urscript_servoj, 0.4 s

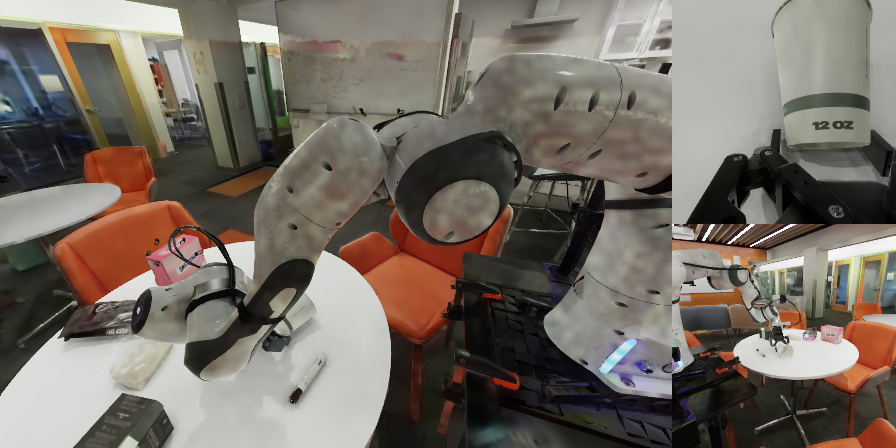R joints 22 77 -6 -59 -25 107 -37, 624 71 16, -23 -61 -76, -93 36 0, 74. Camera 294 451 587, 33 -81 -48, -93 -36 -4
servoj([0.3806, 1.3473, -0.1120, -1.0348, -0.4332, 1.8625, -0.6544])
rq_move(39)

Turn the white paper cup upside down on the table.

servoj([0.3768, 1.3281, -0.1162, -1.0706, -0.4358, 1.8811, -0.6539])
rq_move(59)
